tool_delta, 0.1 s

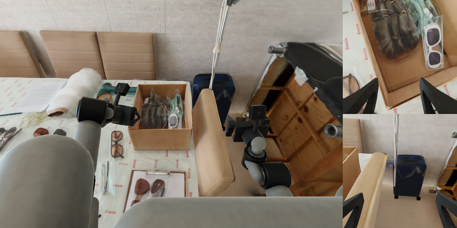R 257 457 422, -1 18 98, 100 -4 1, 89. L -151 481 452, 36 74 58, 92 -17 -35, 51. Base. Camera 683, 0 72 70, 100 0 0

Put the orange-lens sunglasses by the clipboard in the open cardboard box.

R500500500500500500499 L461468472498495502502 B500500500
